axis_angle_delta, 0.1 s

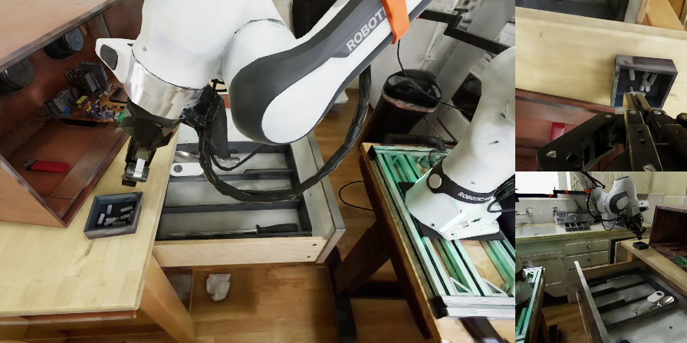R 693 114 83, 48 9 -88, -20 98 -1, 6. Camera 494 381 414, -3 -67 -74, -100 -2 6

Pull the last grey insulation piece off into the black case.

position: 2.2 1.4 -1.6; rotation: 0.87 -0.47 -0.13 0.9; gripper: 0.0
